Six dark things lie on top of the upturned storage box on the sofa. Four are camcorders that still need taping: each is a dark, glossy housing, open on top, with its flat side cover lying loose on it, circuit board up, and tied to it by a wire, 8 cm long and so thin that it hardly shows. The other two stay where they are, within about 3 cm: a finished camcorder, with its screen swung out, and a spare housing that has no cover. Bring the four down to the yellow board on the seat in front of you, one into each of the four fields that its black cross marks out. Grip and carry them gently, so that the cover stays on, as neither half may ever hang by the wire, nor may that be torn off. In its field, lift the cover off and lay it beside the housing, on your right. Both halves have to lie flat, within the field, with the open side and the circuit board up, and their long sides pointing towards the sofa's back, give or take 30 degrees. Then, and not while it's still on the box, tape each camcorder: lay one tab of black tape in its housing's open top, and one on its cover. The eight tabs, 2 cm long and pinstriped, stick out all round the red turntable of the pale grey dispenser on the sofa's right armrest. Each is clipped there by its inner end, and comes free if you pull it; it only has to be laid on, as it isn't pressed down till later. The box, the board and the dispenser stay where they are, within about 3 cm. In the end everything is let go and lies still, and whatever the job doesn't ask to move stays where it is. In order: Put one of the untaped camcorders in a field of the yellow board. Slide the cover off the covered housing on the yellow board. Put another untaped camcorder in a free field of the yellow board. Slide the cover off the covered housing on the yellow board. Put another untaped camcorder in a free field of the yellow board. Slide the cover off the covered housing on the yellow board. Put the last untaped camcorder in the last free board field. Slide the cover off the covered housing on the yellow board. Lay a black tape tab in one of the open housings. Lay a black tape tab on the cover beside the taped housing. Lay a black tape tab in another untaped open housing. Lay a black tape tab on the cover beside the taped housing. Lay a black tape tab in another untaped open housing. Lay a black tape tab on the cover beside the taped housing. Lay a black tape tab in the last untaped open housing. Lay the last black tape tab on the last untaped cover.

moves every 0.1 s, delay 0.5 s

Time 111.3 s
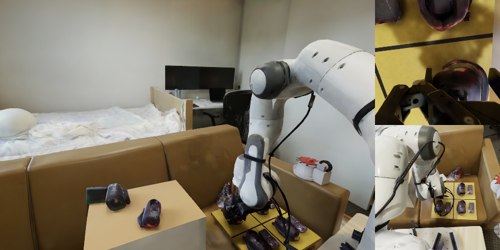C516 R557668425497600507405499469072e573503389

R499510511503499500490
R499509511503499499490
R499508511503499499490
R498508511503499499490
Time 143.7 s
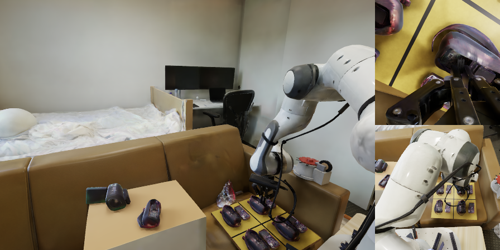C516 R601664457500600499418501557007e603505394

hold
R500500500500500500517
R500500500500500500517
R500500500500500500517
R500500500500500500507
R500492500
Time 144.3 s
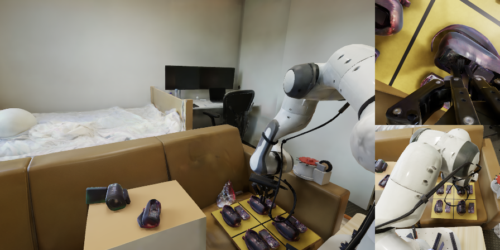C516 R600664457500600499418500557007e603504394

R500484500
R503466500
R506449499
R515436497499502501500
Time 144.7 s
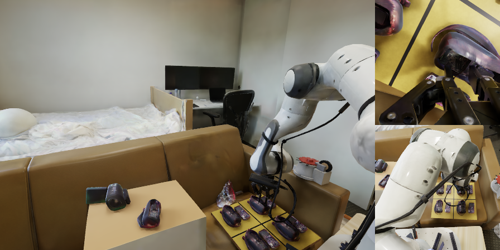C516 R600664457500600499418500557025e603504394

R523428495498503501500
R531426493498505501500
R535428492498505501500
R538432491498506501500
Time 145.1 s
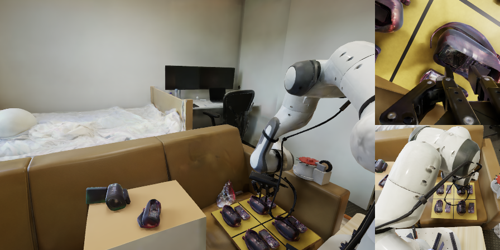C516 R601658458500600500418500557024e604499392

R538435492498506501500
R541439493498506502500
R544442495498505502500
R549447497498505502500
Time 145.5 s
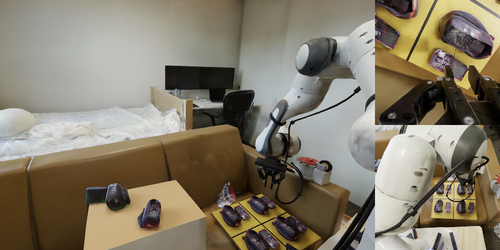C516 R609637459499600500420500560024e608484386

R553452498498505501500
R551463500499505501500
R546473504499504501500
R539482506499503501500
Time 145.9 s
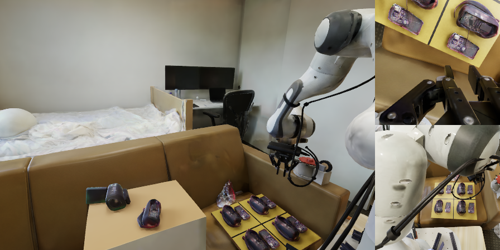C516 R625617457498600498424500565024e614471376

R525490508
R520500509
R517506510
R516508511
